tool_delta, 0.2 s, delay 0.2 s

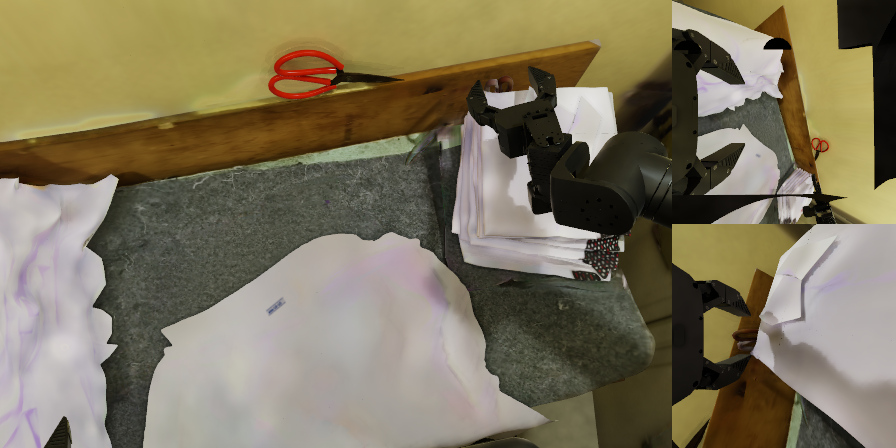R 281 848 532, 0 50 87, -95 26 -15, 78. L -381 764 20, 19 57 80, 97 0 -23, 108. Camera 1015, 0 95 31, 100 0 0

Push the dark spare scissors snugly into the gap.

R499500467500500500501
